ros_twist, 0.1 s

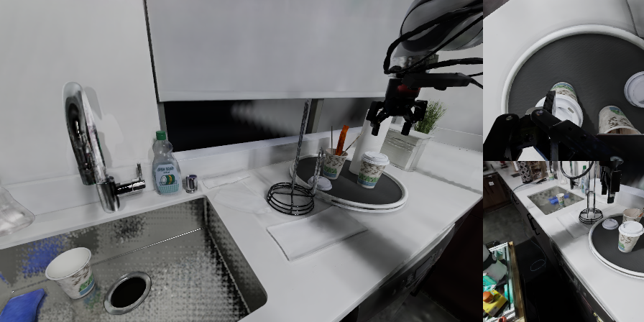R 581 -132 255, -4 -6 -100, 40 91 -7, 88. Camera 230 516 406, 84 -36 -42, -37 -93 5

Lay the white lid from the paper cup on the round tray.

twist: {linear: {x: 0.075, y: -0.129, z: -0.091}, angular: {x: 0.07, y: -0.09, z: -0.36}}
gripper: {position: 0.088}
